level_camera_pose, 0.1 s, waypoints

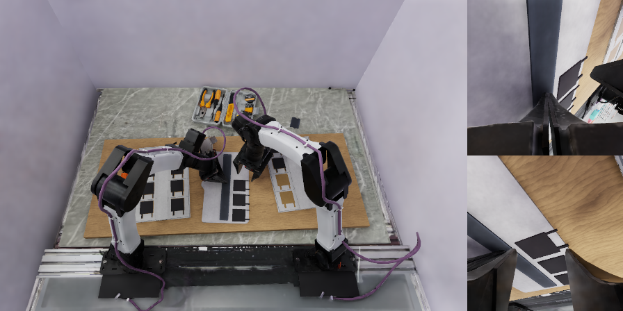R 65 904 453, -2 100 3, 86 3 -52, 53. L -14 932 444, 71 70 9, 70 -71 5, 0. Camera 964, 2 86 50, 100 -2 0
R516726363498600503586503448053 L497733361571570509570429505000

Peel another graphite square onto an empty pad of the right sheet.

R511725361497600505596504473053 L496735361568573508572431508000
